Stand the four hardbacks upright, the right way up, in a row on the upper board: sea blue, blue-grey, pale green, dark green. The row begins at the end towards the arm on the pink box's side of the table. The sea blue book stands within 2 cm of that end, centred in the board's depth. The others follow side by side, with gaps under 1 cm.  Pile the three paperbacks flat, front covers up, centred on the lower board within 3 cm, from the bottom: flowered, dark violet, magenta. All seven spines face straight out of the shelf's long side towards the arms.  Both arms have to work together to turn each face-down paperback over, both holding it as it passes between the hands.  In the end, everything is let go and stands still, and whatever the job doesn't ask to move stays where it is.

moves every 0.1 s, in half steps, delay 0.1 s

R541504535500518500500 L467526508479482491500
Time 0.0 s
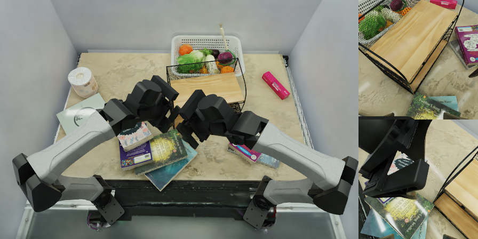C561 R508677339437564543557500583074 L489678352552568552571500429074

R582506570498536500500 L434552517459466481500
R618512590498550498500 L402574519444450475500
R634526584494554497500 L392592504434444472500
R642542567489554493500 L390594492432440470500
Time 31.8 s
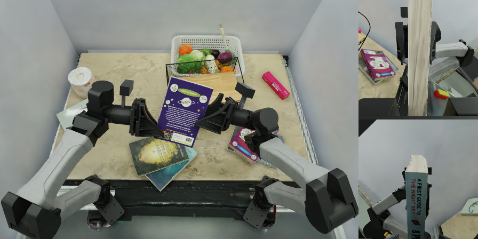C561 R510652338405472515492566575060 L490661328599513495505434425016

R500490500
R500496500
hold
hold
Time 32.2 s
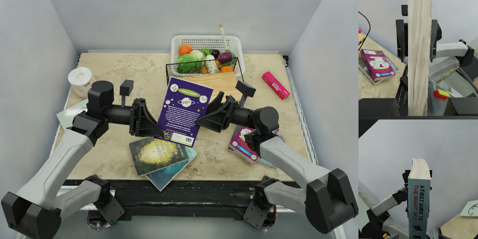C561 R510651338405472515492566575060 L490661328599513495505434425016

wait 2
R502498498500500500460
R502498498500500500460
R502498498500500500460
R500500500500500500476
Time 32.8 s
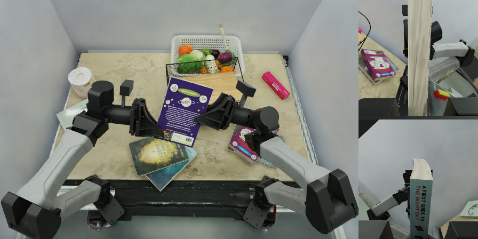C561 R510651338405472515492565575017 L490661328599514496506434425016

R500502500500500500483
R500502500500500500484
R500502500500500500484
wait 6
L480498499498502498540
L460496501498502500540
L432506505501500506539
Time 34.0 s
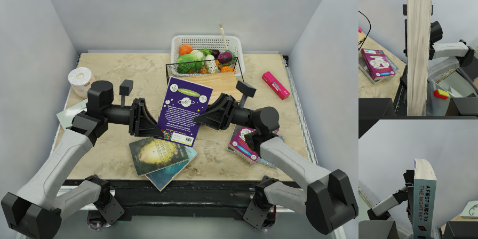C561 R510651337405472514492565575017 L488660327599513494505432426031

L418524523507494511517
R493500495506504503490 L424566552526482531500
R484498486515510504490 L431606577547476550500
R466502468533524506490 L424630582541464571500
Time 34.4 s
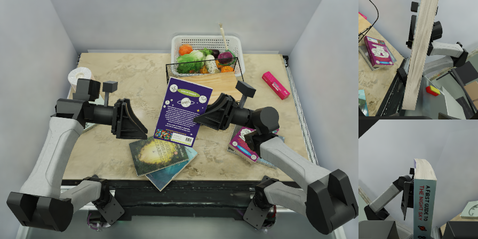C561 R509651337405471514492564576017 L477659326598518498512427433059

R458506455551540508490 L414642584523450584500
R465518460567556504490 L399640581511434585500
R478528483574572499490 L385642577496422583500
R498548512573582485490 L370632573489410574500
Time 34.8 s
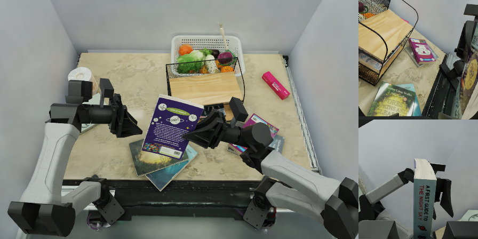C561 R500654322407467515500541591017 L465673340583547529551457425059

R514562530571588473490 L360622572489402568500
R532570546570586463490 L353604563491398560500
R545572551569582455490 L348590554493394553500
R555572553564576448490 L348576542496396545500
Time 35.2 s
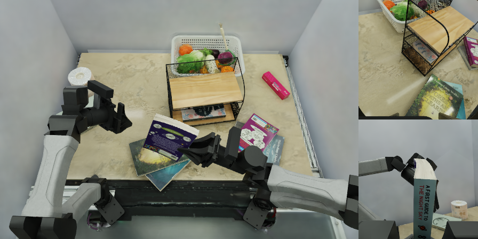C561 R500665320409474532530510595017 L451680350555560559582476447059

R559572551559570444490 L351568533497398539500
R565566550557562440490 L375562518494414531500
R567564550552558437490 L398560505491430523500
R569560548550552435490 L425560495486452516500
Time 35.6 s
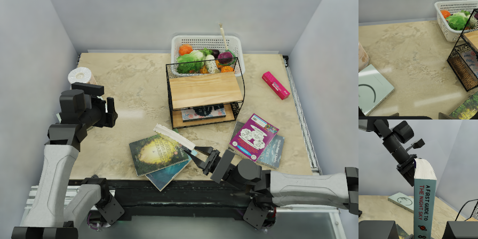C561 R507679325416490553553465577017 L434682357516559579599493485059

R568554546548550433490 L444558491483466512500
R566558544543546428490 L459556491483476510500
R568560544541546424490 L465556490483480510500
R568552546537544425490 L466556490483482508500
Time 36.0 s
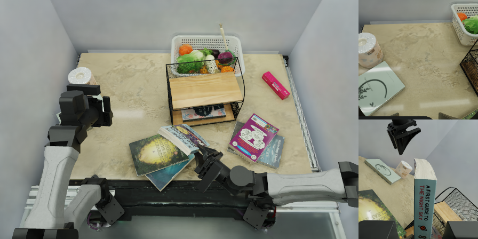C561 R514686330426502567551437558017 L431682357510559580599494492059

R568546546535544425490 L468556490483482508500
R566540546529542428490 L473546491485486508500
R563534548525542430490 L481530494491490505500
R559530553520542435490 L488516498495494505500
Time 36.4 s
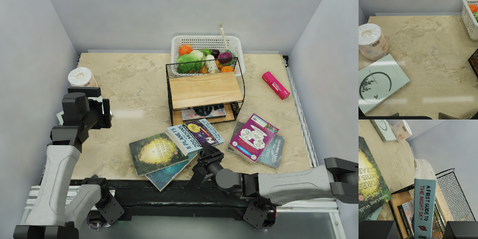C561 R522696336444516581530412538017 L428687356504563577600496497059

R556522561519546441490 L494508499
R551516564514546448490 L498504498
R546514563510544454490
R530500545509532473490
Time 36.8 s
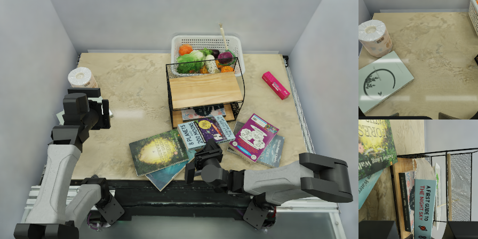C561 R531705345469526591504404529017 L427689356501564577600498500059

R517488524506520487490
R507478511508512497490
R503476510506508501490
R505480509506508499490
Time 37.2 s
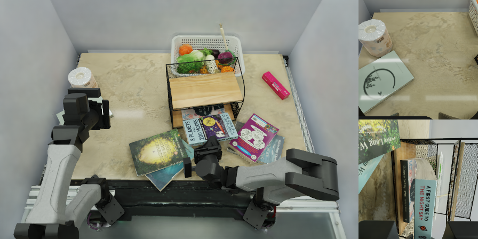C561 R533707348478528593497404528017 L427689356501564576600498500059

R505480509506508499490
R503482508506508499490
R502488504
R502496502
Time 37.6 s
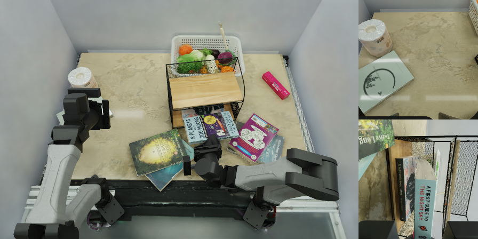C561 R534704349481525595498403526017 L427689356501564576600498500059

hold
hold
hold
hold
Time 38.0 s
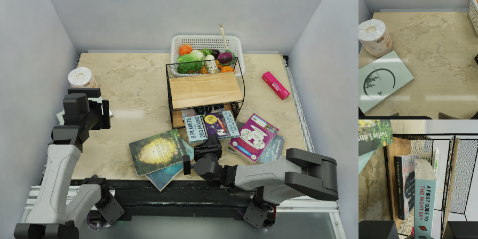C561 R534704350482525595497403525017 L427689356501564576600498500059

hold
R492502535
R489504568501500504490
R481508591
R471514592495490493490
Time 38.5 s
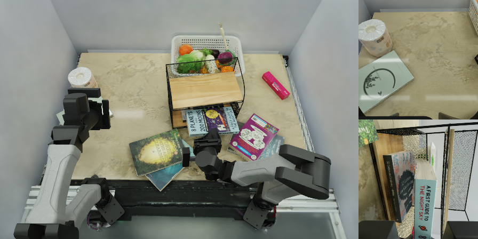C561 R535703357487522597504403523017 L427689356501565576600498500059

R464514593495486493490
R458512594496484497490
R458516582496484499490
R461518572498484498490
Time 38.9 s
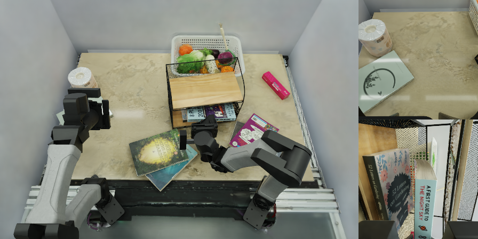C561 R533705375490523597503403524017 L427689356501565576600498500059

R464526551498484500490
R471530538496484499490
R474534530496486499490
R475534527498486500490
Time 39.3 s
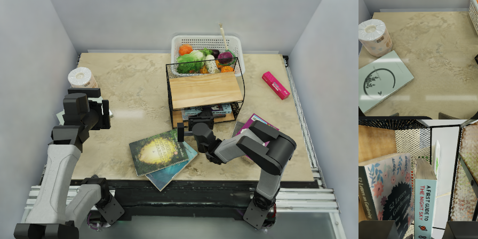C561 R531709382488524596502403524017 L427689356501565576600498500059

R478522517498488502490
R481514506498488500490
R480504503498490502490
R482502500498490502490
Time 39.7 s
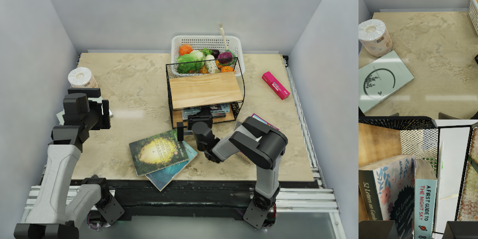C561 R530713385488524596501403524017 L427689356501565576600498500059

R482502500498490502490
R484504500498490502490
R486504500498492502490
R490502499498494502490
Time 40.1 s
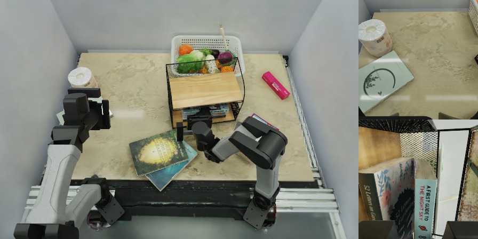C561 R529713385485524596501403524017 L427689356501565576600498500059

R494502499
R496500499
hold
R500508500492500499526
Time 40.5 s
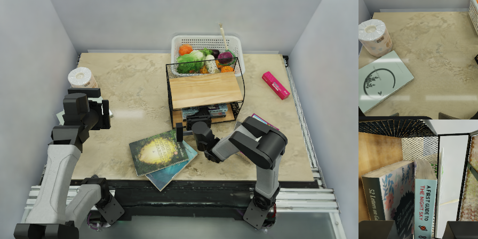C561 R528713385483525595501403525017 L427689356501564576600498500059

R500516500481500496526
R502522498471500496523
R502514498468502504500
R506506485477502509500
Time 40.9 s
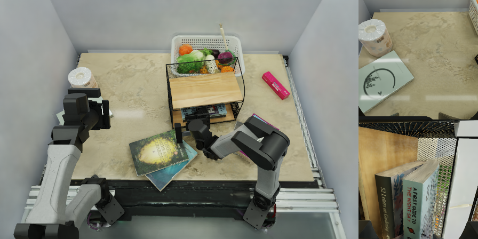C561 R528717385485539591493408539043 L427689356501564576600498500059

R508508467483502512500
R510504452491502509500
R515502442493502507500
R519502429494502503500
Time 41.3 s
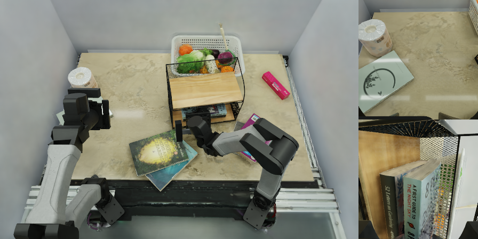C561 R528716383484543589498410543042 L427689356501564576600498500059

R525500424496504499500
R527500444498506498500
R528508464498506498500
R531520474496506497500
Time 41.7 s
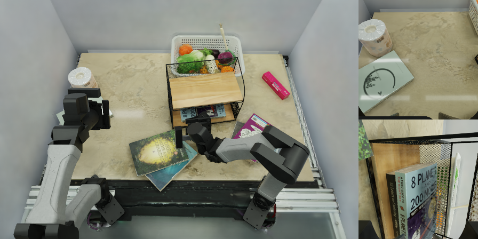C561 R527713376481543589499410543042 L427689356501565576600498500059

R529524476493506495500
R527522476493506495500
R526520479495504495500
R518514482
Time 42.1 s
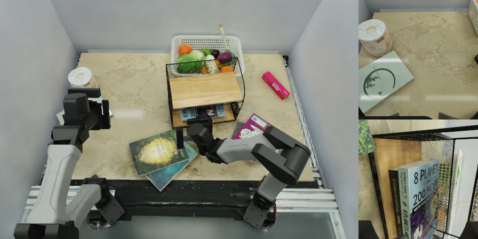C561 R529714374483544588499410544042 L427689356501565576600498500059

R511510489
R503502496
hold
hold
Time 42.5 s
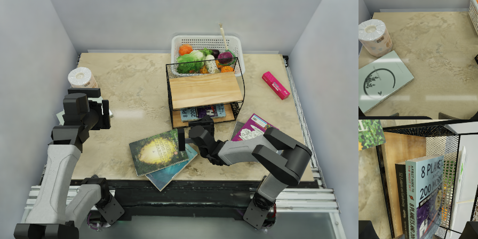C561 R531715373485545588498411545042 L427689356501565576600498500059

hold
hold
R523504477492516501530
R547504454484534500530
R556494436487548508517
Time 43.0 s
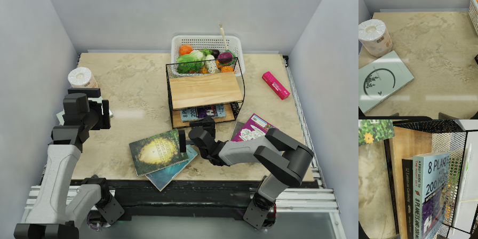C561 R534718369490551586494414550065 L427689356501565576600498500059

R548474435496556519500
R538464433503560526500
R535466427508562527500
R541478424514562528500
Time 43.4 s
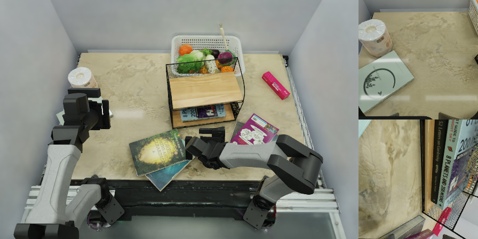C561 R550718352520561577499422562073 L427689356501565576600498500059

R545490424518564530500
R553502427524564531500
R557510428528564529500
R562520434531562524500
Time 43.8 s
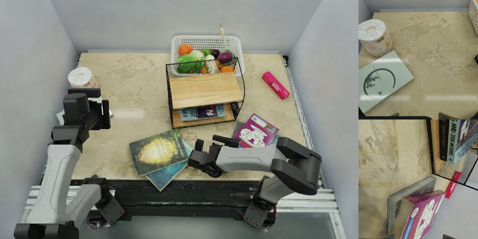C561 R564715338541557571517418555073 L427689356501565576600498500059

R569528437533560518500
R547526458524544517500
R517522478518526516500
R497514492510514513500
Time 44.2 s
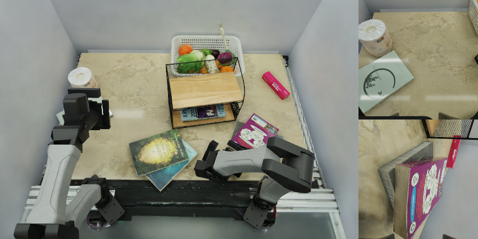C561 R573716330554550568533414538073 L427689356501565576600498500059

R499510494503508506500
R499508496
R499508496
R501506496
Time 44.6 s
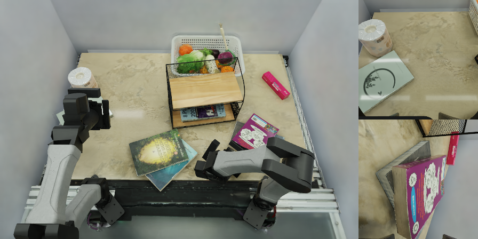C561 R573717330554550568536414535073 L427689356501565576600498500059

R499506496
R500504498
hold
hold
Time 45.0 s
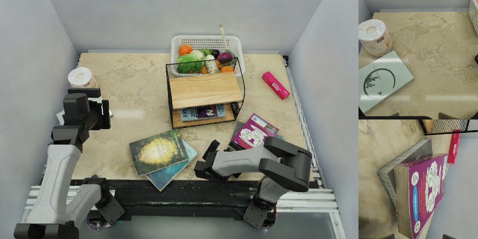C561 R573718329555551567536414536073 L427689356501565576600498500059

hold
hold
R507512511496500501500
R517522520492500503500
R532524528492500497500
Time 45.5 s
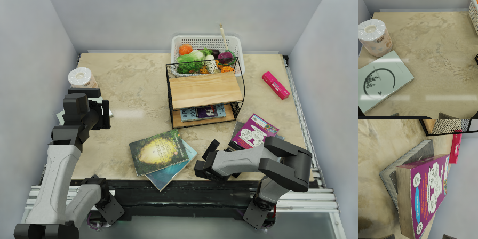C561 R572720330554552566539415535073 L427689356501565576600498500059

R542518529493496491500
R531504520495494489500
R520490514496492488500
R511486511501494492500
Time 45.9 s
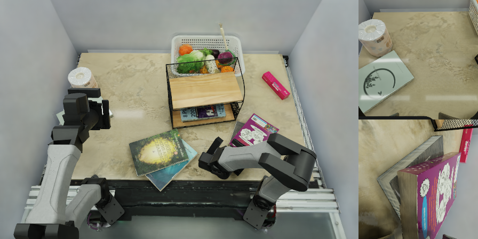C561 R576725333555555563539417539073 L427689356501565576600498500059

R509488509503496496500
R509490507
R507490507
R505492505
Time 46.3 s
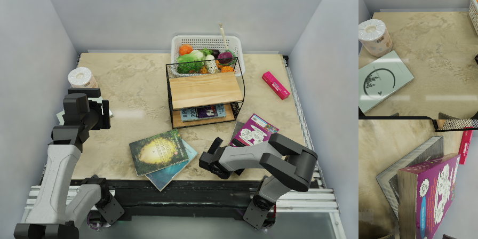C561 R577724334555554564537416540073 L427689356501565576600498500059

R502494504
R502498502
hold
hold
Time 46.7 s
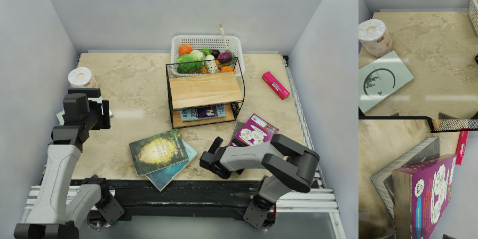C561 R578723334555553565536415539073 L427689356501565576600498500059

hold
hold
R500498500500500500460 L546496484487500473500
R500496500502500498460 L595492468471500447500
R498488500509500491460 L630472461461498428500
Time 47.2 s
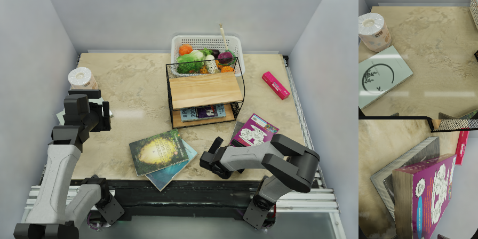C561 R578723334555553565536415539047 L429691352504570571600494501059

R496480499518500486464 L645446463461492418500
R492468499529500478471 L643434454455486417500
R480462503540500479474 L640430444445482420500
R477454509541498489475 L631422439440478427500
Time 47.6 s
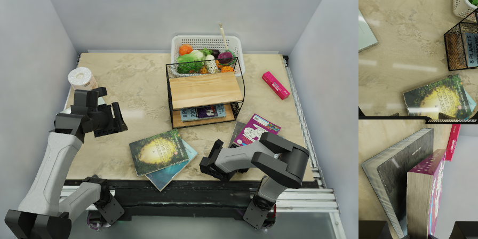C561 R580717332563539567520408535024 L451688340531583547590459513059

R476448515540496501477 L623418438437476431500
R483430522528492517478 L602422449443476445500
R488416530517488526479 L585428457448478454500
R494398533506484530479 L558444479468484468500
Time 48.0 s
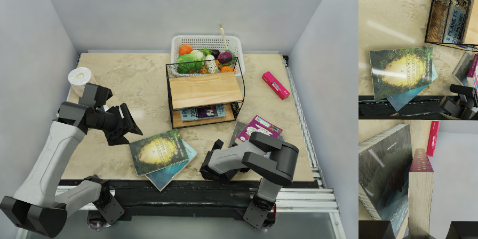C561 R581710332563533570522406524021 L465680330548584526577446535059

R502384532494480517479 L535458493483488478500
R499392520480472501490 L522470501492494487500
R495404509468464488490 L517474504497498492500
R483424496459456481490 L513478506499498494500
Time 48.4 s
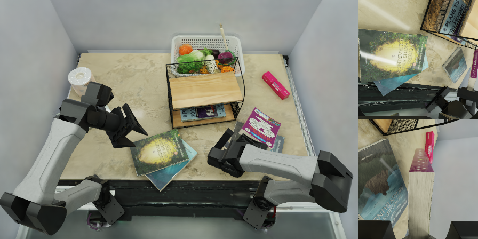C561 R582697334552545573536411530021 L470677328554582520569444545059

R472438487457450481490 L513478506
R452446486465444490490 L508484503
R438452488470440500490 L506490501
R414454489479440513490 L502496502
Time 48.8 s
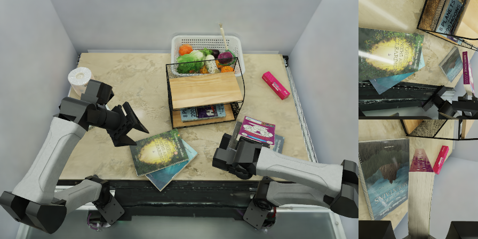C561 R577690330535561571518421559021 L471674328555581520568442546059

R396454489487442522490
R376458490498450531490
R364460491507458539490
R354462490514472547490
